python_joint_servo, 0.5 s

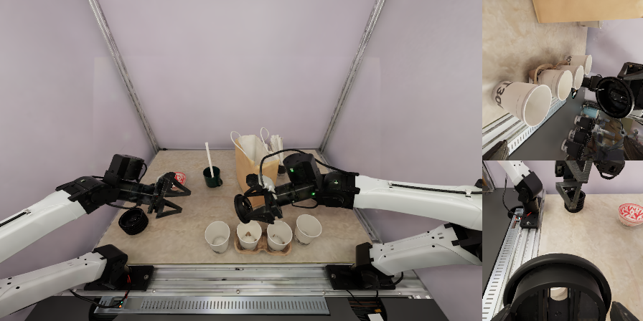R joints 61 72 54 -13 -26 -15, 126 -28 251, 0 89 -45, 100 0 1, 77. L joints -25 49 43 -39 48 -53, 158 189 226, 11 -87 -48, 7 -48 88, 94. Camera -155 -4 663, 77 0 -64, 0 -100 0
right.servo_j([1.060, 1.248, 0.949, -0.219, -0.446, -0.260])
right.gripper.move(0.077)
left.servo_j([-0.436, 0.863, 0.748, -0.674, 0.829, -0.927])
left.gripper.move(0.094)

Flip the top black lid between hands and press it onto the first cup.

right.servo_j([1.119, 1.405, 1.202, -0.656, -0.290, -0.333])
right.gripper.move(0.065)
left.servo_j([-0.183, 0.999, 0.917, -1.262, 0.714, -0.411])
left.gripper.move(0.095)
